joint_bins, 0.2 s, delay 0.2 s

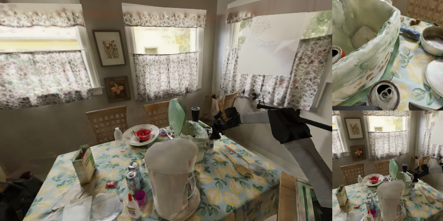R joints -39 140 113 -18 -37 -30, 517 -316 145, 82 10 -56, 12 -99 -1, 73. Camera 235 469 662, 63 -69 -36, -75 -65 -7

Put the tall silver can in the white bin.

129 132 134 126 129 129 254
